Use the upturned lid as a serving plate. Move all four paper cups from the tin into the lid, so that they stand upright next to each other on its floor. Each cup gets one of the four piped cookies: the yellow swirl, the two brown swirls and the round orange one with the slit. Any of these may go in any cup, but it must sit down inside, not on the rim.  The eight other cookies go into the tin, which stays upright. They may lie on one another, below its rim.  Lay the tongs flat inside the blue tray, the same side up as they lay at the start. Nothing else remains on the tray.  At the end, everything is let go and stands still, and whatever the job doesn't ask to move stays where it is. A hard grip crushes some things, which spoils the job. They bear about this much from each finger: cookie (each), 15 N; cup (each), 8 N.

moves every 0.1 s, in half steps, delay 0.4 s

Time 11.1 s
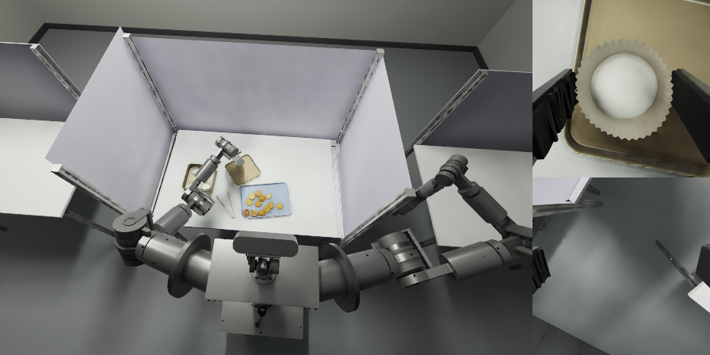C563 R659772350501600501582499558096e719712301 L464849460521596521571500430057e407798377

L502508502500500500508
L502502500500500500508
hold
hold
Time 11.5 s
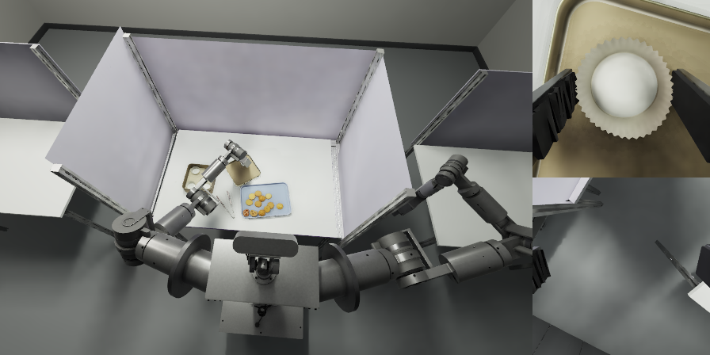C563 R659772350501600501582499558096e719712301 L468857463521595521572500431057e413795377

hold
hold
L496486496
L494472494
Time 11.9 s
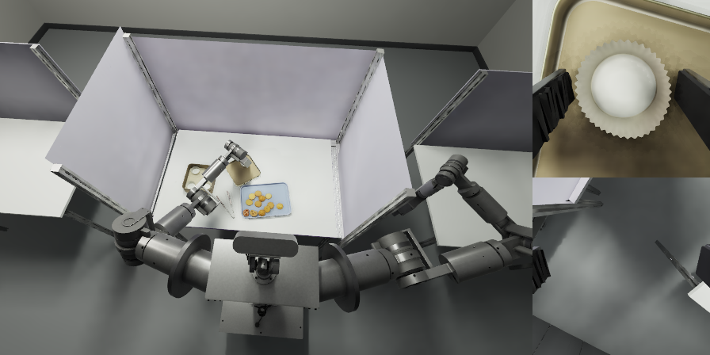C563 R659772350501600501582499558096e719712301 L468857463521595521572500431065e412795377

L474458480498502502507
L455446465498502502507
L430458451498504502500
L409472437496506504500
L403482433496506504500
L403490433496506504500
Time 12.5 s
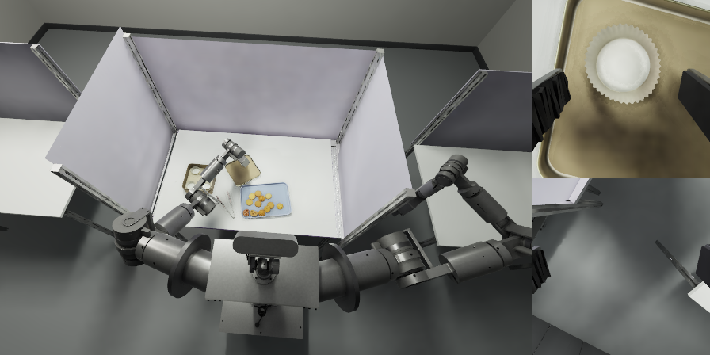C563 R659772350501600501582499558096e719712301 L463848458520596520572500430072e408799375

L402498431494506506500
L400500431494506506500
L401502433496506504500
L400504431494506504500
